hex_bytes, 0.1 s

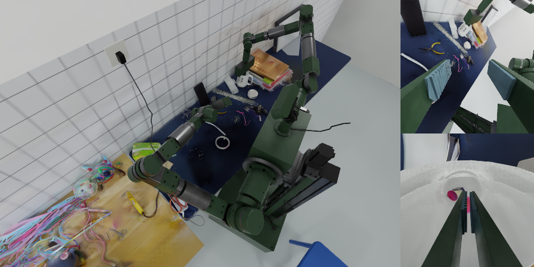R 311 1099 1170, 7 99 7, 72 -10 69, 4. L 123 860 718, 51 56 65, 75 -66 -1, 58. Camera 1162, 0 85 53, 100 0 0

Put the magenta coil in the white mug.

800800800800800800C7B80080080080080080054F
